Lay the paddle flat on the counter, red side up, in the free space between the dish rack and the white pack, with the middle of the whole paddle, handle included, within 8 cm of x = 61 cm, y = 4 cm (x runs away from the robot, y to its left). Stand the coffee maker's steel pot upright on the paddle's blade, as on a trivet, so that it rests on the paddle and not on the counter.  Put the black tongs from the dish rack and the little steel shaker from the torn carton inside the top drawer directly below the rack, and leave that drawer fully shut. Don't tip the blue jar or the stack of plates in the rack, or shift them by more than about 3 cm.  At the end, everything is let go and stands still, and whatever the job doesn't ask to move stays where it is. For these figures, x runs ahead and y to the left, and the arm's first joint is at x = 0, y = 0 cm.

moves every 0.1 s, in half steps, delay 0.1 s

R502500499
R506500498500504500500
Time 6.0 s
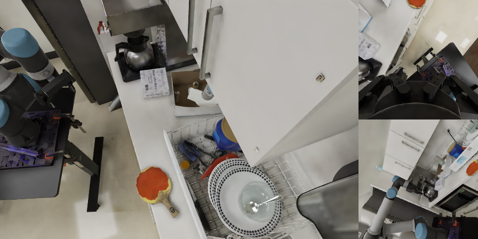C563 R387688370497600499437498422085

R510498494500510500500
R518498491500516500500
R524496486500520500500
R530496483500524500500
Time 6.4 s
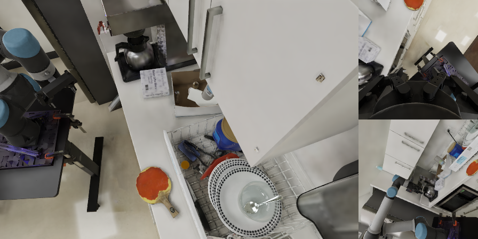C563 R390687368498600499432498427085

R535496479500530500500
R541498474500534500500
R546498470500538500500
R552498468500542500500
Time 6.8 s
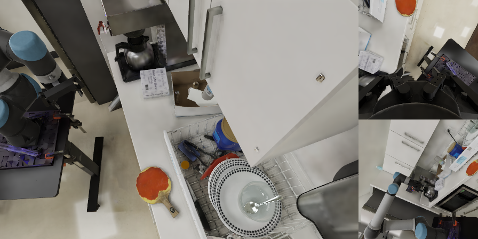C563 R396686365498600500419498441085

R555500464498546501500
R559502460498548501500
R562504457500552500500
R567506453500554500500
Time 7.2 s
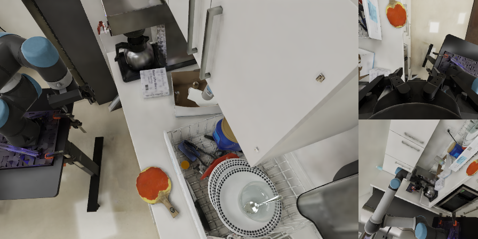C563 R407686358498600499406498466085

R570510449500558500500
R571514447498558501500
R572516444500562500500
R575520441500564500500
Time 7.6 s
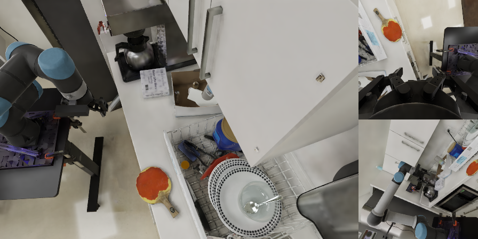C563 R420688349498600500400498502085

R576524438500566500500
R575530436498566501500
R575534435498566501500
R576538432500568500500
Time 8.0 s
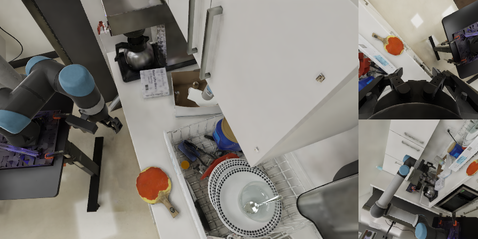C563 R434692338498600500409499542085

R575542430500568500500
R572546429500568500500
R570550428500568500500
R568554429500568500500
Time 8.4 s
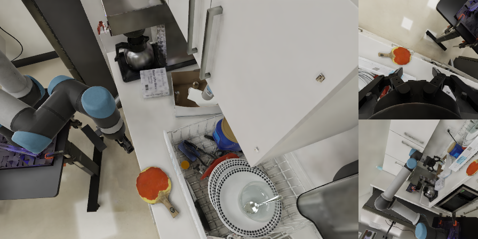C563 R448699326499600500436499577085

R565558428500568500500
R562560429500566500500
R559562428500566500500
R556566431500564500500
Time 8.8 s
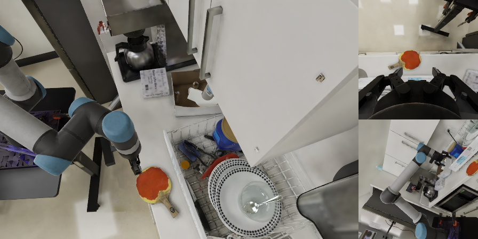C563 R460708313499600500473500596085

R552568433500564500500
R547568435500562500500
R543568437500560500500
R539570438501556502500
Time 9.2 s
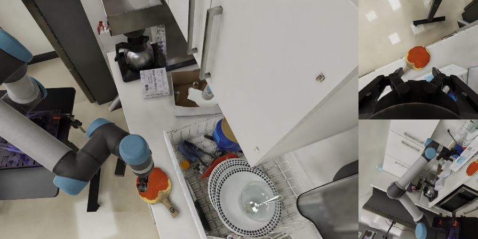C563 R470720301500600500513500599085

R534568441501554502500
R531566444500550500500
R526564448500548500500
R524562453500544500500
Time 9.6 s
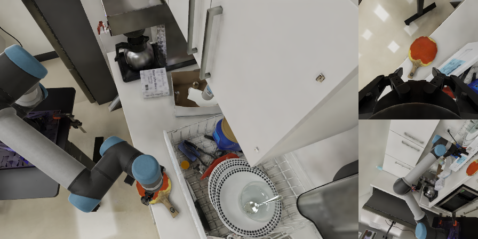C563 R476731291500600500545500589085

R521560457501542502500
R519554462500538500500
R513550464500534500500
R511544469500528500500
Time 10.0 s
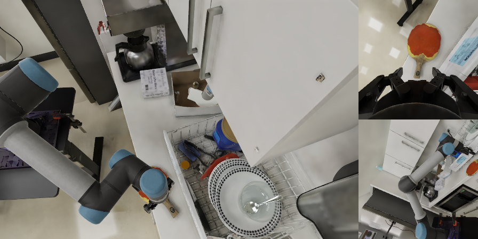C563 R481741284500600500567500575085

R509538475501524502500
R507532480503518501500
R502526484503514501500
R500518489500508500500
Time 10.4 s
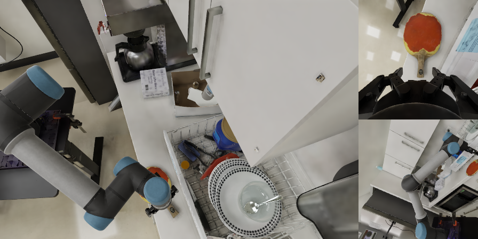C563 R483747279500600500577500564085

R498510494
R497506497
R496506500
R496506502
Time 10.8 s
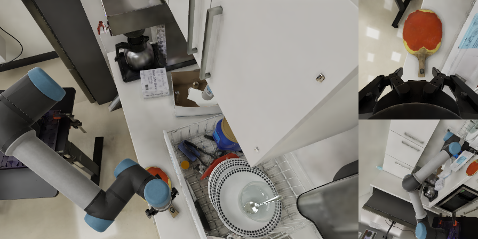C563 R483748278501600499578500563085

R496504502
hold
hold
R504512500501500502487
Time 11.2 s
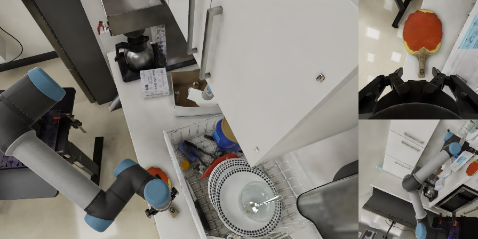C563 R483748279500600500578500563085

R510522502501500502487
R515530505500500500488
R516530508
R518530508
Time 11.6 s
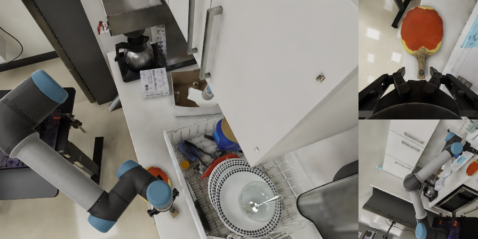C563 R484752279500600500578500562072

R514522507
R511520506500500500495
R511520506500500500495
R511526506500500500492
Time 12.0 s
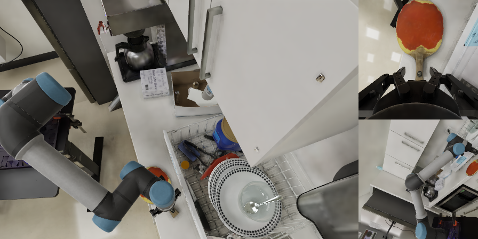C563 R486756279500600500578500562069

R509528505
R506528504500498500492
R504530505500498500495
R502528506500500500487
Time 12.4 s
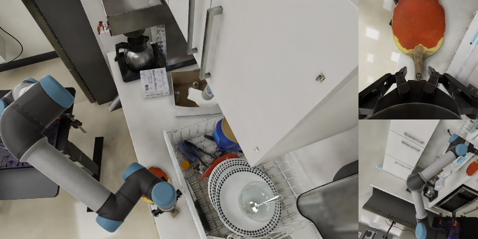C563 R487760279500600500578500562061

R502526506500500500491
R502516506500500500460
R502508506500498500460
R502504506500500500460
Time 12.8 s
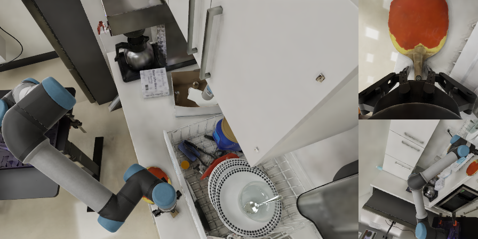C563 R487764279500600500578500562041

R502502506500498500467
R502502506502500499466
R502502506503498501467
R502502506
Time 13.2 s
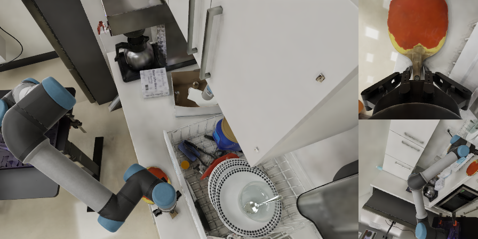C563 R487764279500600500578500562034

R502502504
hold
R502502504
R501492502
R499482503
R496474502
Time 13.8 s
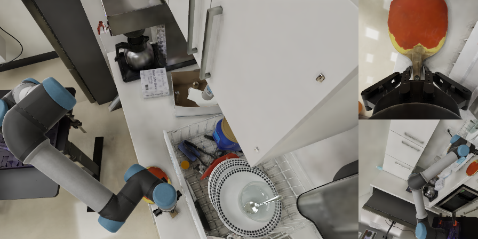C563 R487763280499600501578500563034

R495470498
R489470494
R481468491
R478466488
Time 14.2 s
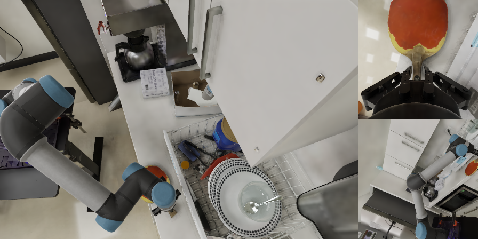C563 R486760280499600501578500563034

R477466486
R477466486
R483476490
R492482492
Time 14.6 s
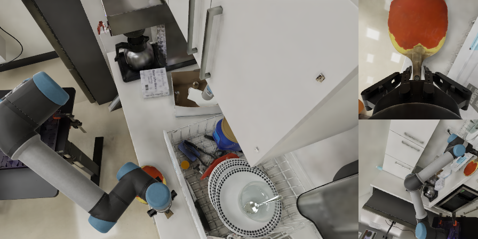C563 R482756279499600501578500563034

R498490494
R500490494
R498490494
R500490494
R498492494
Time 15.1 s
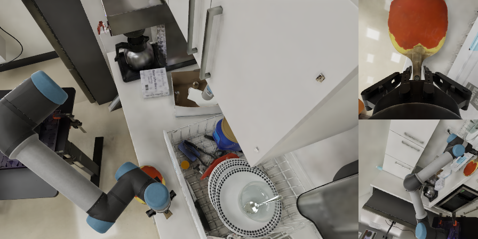C563 R481755278499600501578500563034

R500496496
hold
hold
hold
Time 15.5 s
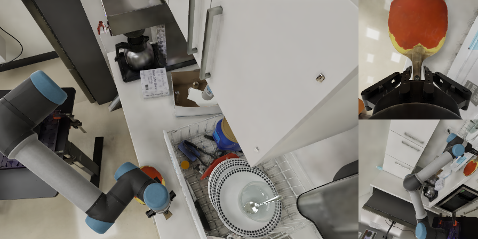C563 R481754278500600501578500563034

hold
R498500512500504500490
R492498542500510500490
R482496587498518501490
R471494633497526499490
R457496667499532498490
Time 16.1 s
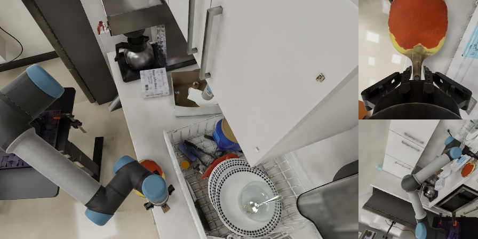C563 R479754287499600500583500556034

R437496688499538498490
R419498698500540500490
R402500696500540500490
R390504684500538500490
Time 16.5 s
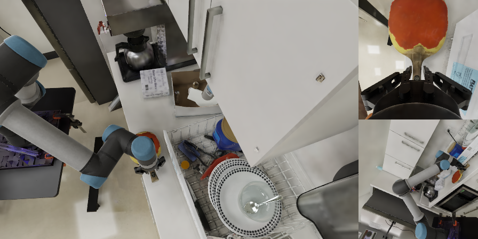C563 R467754321500600500594500535034

R386506664500536500490
R397508638500532500490
R415508604499524498490
R444504564499514498490
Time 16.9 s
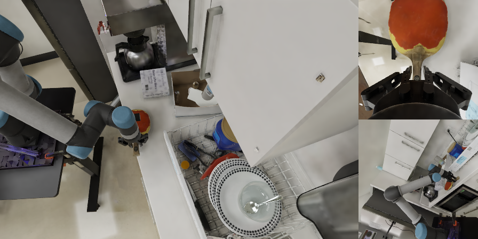C563 R447755349500600500599500513034

R475502530500506500490
R495500509
R500500504
R500502504
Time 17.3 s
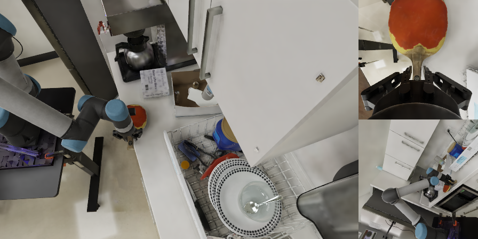C563 R442755354500600500600500508034

R500502504
R500502504
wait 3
R510502504
R521504509
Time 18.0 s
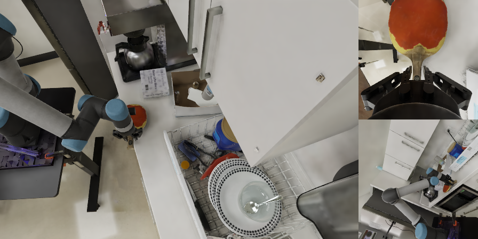C563 R442755355500600500600500509034

R531506511
R531508511
R532506510
R531506511
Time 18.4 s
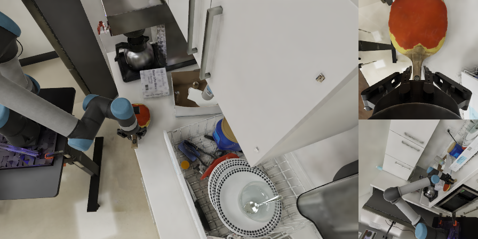C563 R447757357500600500600500509034

R531506511
R521506509
R520506507
R522506506
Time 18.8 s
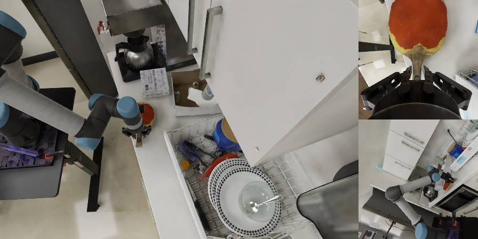C563 R451757359500600500600500509034

R525510507
R522512506
R512518504
R510524502
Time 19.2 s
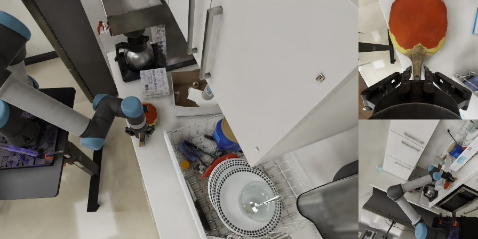C563 R455759360500600500600500509034

R503526501
R503524501
R500514500500500500521
R502508499500500500521
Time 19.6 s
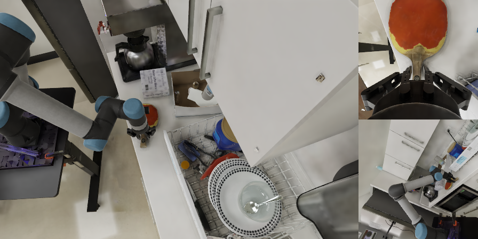C563 R456763360500600500600500509034

R500502500500500500521
R500502500500500500514
hold
hold
